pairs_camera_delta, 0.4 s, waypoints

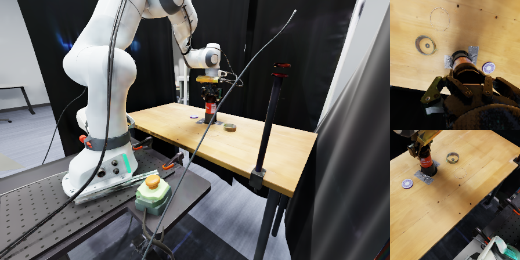R 107 -175 1066, 1 92 40, -87 -19 45, 70. Camera 383, 0 -92 -39

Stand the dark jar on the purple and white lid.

position x=-2 y=-44 z=-22 rotation rx=-0.4 ry=+0.0 rz=+0.3 grip=-40
